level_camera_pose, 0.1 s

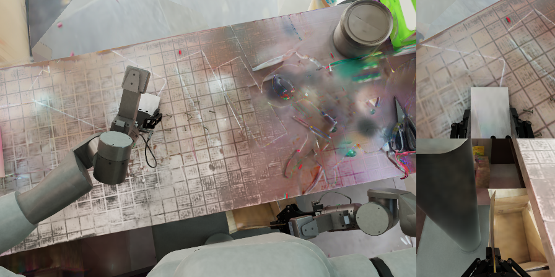R 166 1015 -41, -74 67 -11, -15 0 99, 2. L -158 937 238, 11 82 56, 96 5 -26, 59. Camera 961, 0 98 17, 100 0 0
R542754240426567489485500599002 L460734309511582556596505474059

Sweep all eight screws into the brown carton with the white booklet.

R541754239426567489485500599000 L460734310511582556596505474018
